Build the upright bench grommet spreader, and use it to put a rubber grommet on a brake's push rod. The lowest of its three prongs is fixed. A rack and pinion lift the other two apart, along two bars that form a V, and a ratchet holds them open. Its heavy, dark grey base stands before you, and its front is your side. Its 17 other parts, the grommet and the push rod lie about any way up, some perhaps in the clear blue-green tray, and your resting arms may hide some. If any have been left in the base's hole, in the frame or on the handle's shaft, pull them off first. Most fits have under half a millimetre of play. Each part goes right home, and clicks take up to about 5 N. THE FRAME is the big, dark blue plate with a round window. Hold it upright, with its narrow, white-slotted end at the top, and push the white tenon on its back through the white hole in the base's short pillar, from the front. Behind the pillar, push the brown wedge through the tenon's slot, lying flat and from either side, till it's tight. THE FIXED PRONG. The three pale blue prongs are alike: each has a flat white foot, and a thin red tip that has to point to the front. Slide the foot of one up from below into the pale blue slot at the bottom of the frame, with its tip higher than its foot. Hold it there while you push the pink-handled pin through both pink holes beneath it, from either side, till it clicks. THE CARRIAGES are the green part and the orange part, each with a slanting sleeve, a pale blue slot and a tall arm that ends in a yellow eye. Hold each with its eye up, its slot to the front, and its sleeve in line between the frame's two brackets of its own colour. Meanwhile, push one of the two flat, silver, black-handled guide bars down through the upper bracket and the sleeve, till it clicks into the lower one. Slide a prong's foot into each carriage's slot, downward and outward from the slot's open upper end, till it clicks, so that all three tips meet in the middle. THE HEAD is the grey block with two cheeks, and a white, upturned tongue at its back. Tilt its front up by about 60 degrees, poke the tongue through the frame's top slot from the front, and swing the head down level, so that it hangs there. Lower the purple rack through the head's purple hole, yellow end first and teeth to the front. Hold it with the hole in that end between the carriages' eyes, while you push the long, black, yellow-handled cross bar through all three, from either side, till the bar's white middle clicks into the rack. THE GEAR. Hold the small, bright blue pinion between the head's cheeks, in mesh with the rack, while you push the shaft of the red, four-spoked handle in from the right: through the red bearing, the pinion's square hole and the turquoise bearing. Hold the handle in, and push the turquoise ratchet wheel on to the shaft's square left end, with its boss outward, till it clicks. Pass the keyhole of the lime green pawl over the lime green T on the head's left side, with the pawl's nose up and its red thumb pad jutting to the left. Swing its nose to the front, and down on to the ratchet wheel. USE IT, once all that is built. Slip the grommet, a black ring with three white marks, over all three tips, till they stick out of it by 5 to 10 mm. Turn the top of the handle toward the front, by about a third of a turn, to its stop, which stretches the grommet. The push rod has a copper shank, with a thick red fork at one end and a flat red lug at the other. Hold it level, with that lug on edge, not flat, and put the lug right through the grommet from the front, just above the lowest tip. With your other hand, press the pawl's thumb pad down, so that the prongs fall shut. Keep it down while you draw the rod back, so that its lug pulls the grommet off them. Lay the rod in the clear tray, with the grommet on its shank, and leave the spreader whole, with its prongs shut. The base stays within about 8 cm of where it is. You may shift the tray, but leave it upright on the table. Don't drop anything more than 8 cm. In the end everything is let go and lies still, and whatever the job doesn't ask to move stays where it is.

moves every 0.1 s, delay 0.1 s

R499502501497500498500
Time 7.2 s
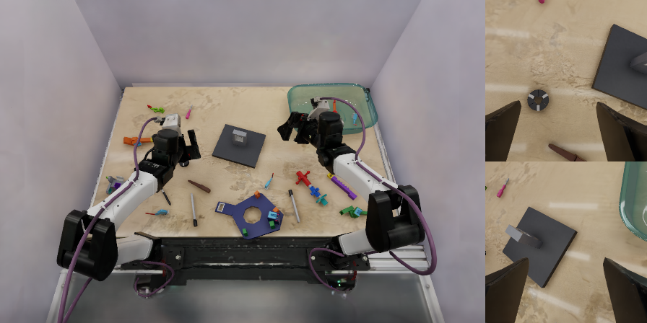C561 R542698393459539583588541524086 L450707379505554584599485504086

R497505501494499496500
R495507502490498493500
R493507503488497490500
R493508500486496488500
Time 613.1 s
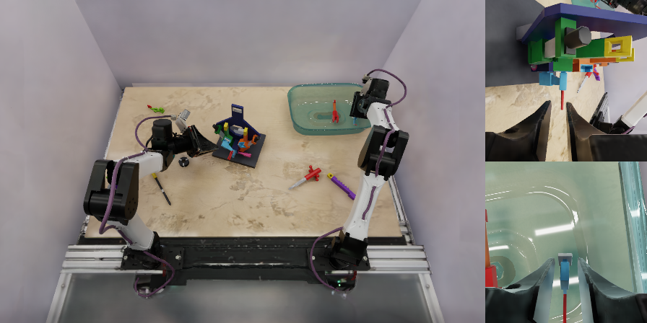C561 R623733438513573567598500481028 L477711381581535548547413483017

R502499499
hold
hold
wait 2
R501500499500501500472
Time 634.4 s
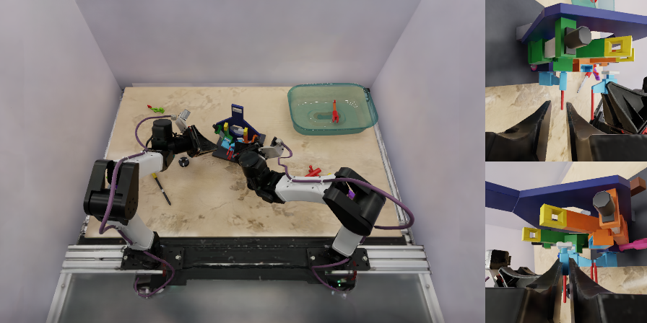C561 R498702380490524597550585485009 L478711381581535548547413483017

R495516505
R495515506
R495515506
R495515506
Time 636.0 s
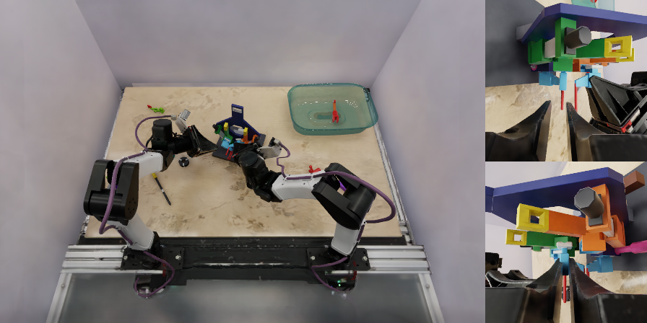C561 R497707383488524596549586485009 L478711381581535548547413483017

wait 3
R501502499
R502503499
R502504499
R502505499501500499492
R503506499
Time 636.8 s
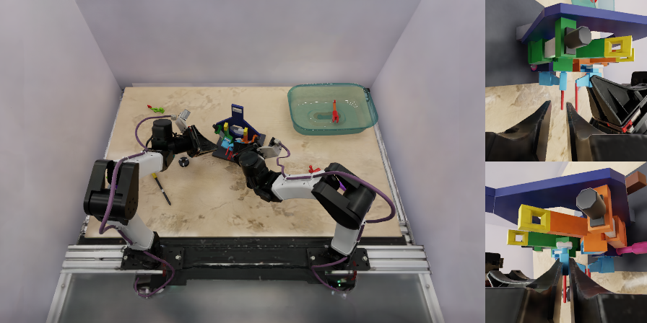C561 R497707383488524596548586485009 L478711381581535548547413483017

R503507498
R504507498
R505507497
R505508497
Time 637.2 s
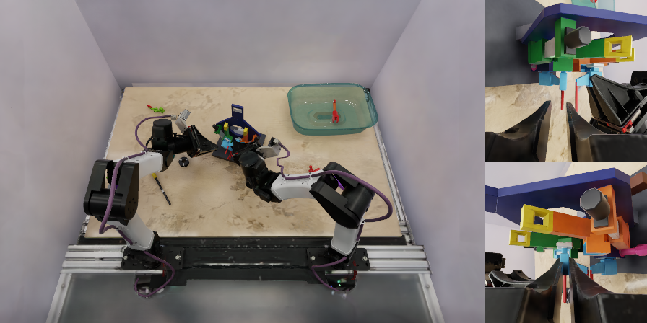C561 R496706383487522597548587487009 L478711381581535548547413483017

R505509497
R505509497
R505508497
R503506498
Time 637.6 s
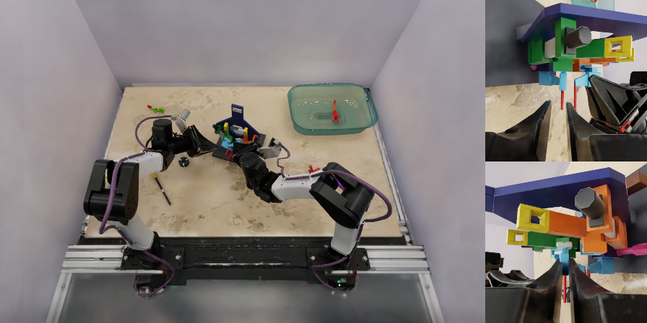C561 R497708383487522597548586486009 L478711381581535548547413483017

R502502499
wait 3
R501500500
R501501500
R502501500
R502502500
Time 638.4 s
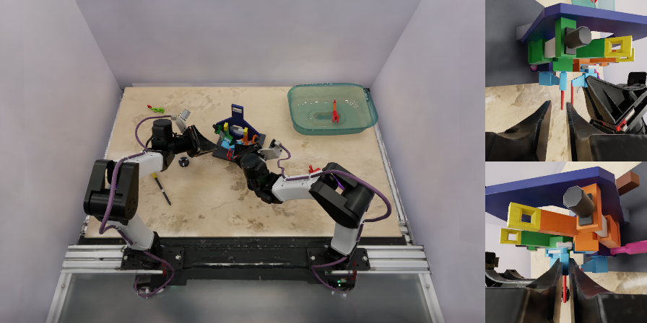C561 R498709383488523597549586486009 L478711381581535548547413483017

R502502500
R501502500
hold
hold
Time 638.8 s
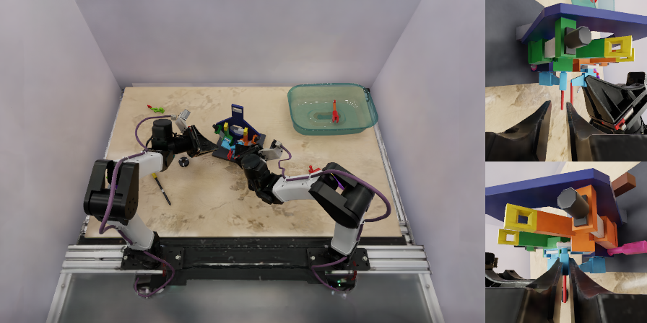C561 R498709382488523597549586486009 L478711381581535548547413483017

hold
hold
hold
hold
hold
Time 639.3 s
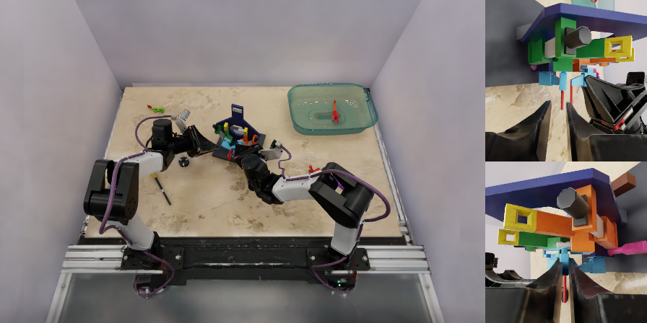C561 R498710383488523597549586486009 L478711381581535548547413483017

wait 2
R501502500
R502503500
R503505499
R503506499
R504508499
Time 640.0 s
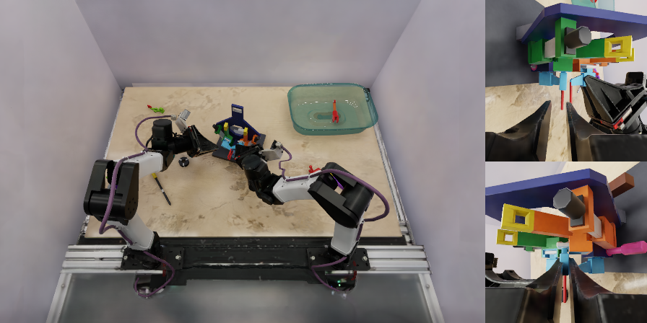C561 R499710382488522597549586486009 L478711381581535548547413483017

R504509500499501499492
R503506500
R504508499499501498492
R505510499498501497492
